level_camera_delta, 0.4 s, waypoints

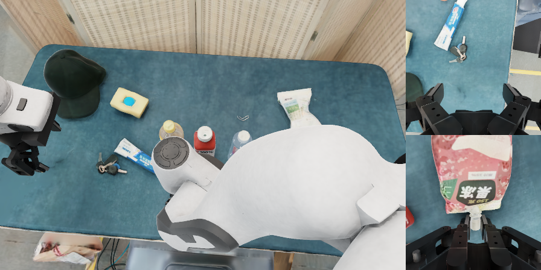R -60 782 174, -1 100 0, -44 0 -90, 15. L -330 524 210, 0 100 0, -6 0 -100, 85. Camera 813, 0 91 42, 100 0 0

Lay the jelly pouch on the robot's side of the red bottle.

R499503501500500500485 L500500500500500500501
